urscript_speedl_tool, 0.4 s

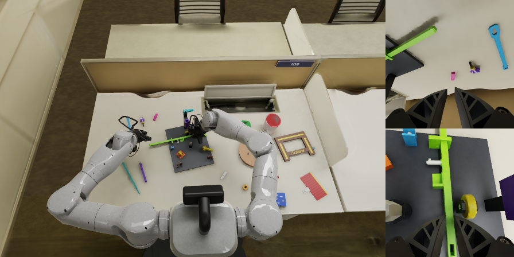R 11 1243 642, -46 88 9, -17 -18 97, 11. L -258 1137 607, 17 76 63, -97 0 26, 20. Camera 1272, 1 87 48, 100 -1 0

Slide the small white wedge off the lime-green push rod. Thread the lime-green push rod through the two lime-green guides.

speedl(in_tool([-0.016, 0.001, -0.007, 0.00, 0.00, 0.00]), a=5) # right
rq_move(255) # right
speedl(in_tool([0.000, 0.000, 0.000, 0.00, 0.00, 0.00]), a=5) # left
rq_move(194) # left
